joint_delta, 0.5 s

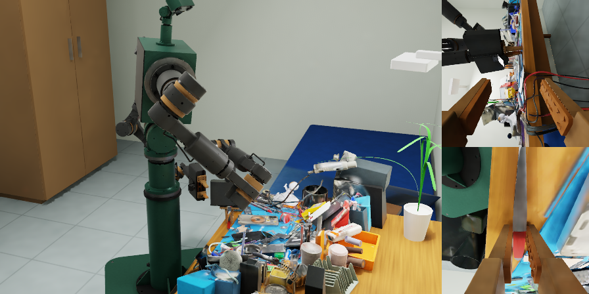R joints 141 -88 -10 99 50 -99 -151, 230 -150 15, -6 -20 -98, 96 -29 0, 9. L joints -64 -85 116 -78 71 -59 51, 187 87 28, 17 -98 -1, -1 0 -100, 41. Base. Head -30 60. Camera -167 -1791 922, 20 92 -34, 98 -22 0

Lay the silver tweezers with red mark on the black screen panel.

R519500498520524493515492 L500500500500500500500499 B500500500 E500500
